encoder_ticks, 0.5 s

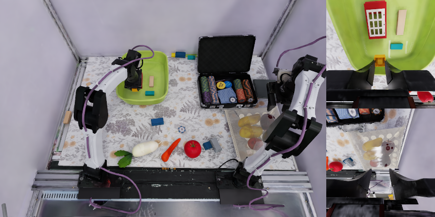R joints -30 97 96 -80 -5 -29, 267 -455 199, 19 1 -98, 0 -100 -1, 59. L joints -18 118 99 -46 -8 -15, 449 179 97, 43 1 -90, -1 -100 -1, 31. Camera -182 6 950, 51 2 -86, 1 -100 -2
1710,3155,3143,1135,1986,1720,59,1838,3395,3170,1525,1957,1873,31

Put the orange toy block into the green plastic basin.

1710,3155,3143,1135,1986,1720,60,1843,3466,3086,1703,1951,1861,17
